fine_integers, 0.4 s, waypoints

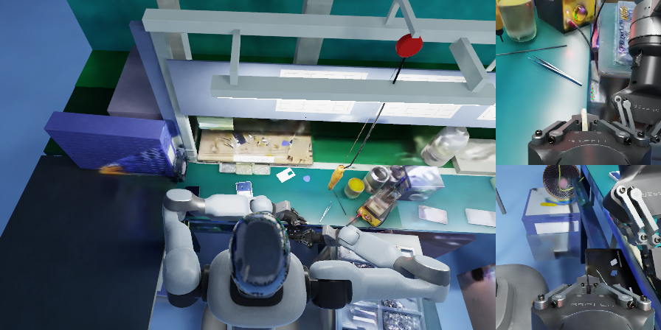R 288 -192 -38, 16 75 -65, 98 -21 0, 2. L 355 -256 11, 3 -75 -66, -100 -3 -1, 9. Camera -145 28 1368, 52 0 -86, 1 -100 1
28776,-19240,-3777,-19037,-15440,-8862,213,35533,-25617,1103,17472,-16958,7993,901

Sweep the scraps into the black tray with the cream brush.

28821,-19232,-3747,-19122,-15326,-8930,0,35006,-25493,995,17570,-16875,8027,532
